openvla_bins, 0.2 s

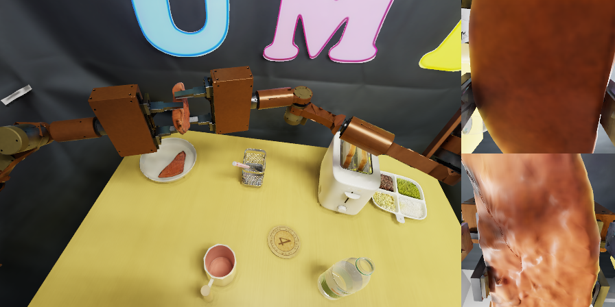R -106 -102 497, -98 14 -11, -1 59 81, 70. L -111 -79 481, 98 -14 11, 0 -65 -76, 54. Base. Head 0 50. Camera 686, -1 -65 -76

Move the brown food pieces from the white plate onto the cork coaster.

128 125 129 127 129 127 210 128 128 128 128 128 128 146 128 128 128 128 128
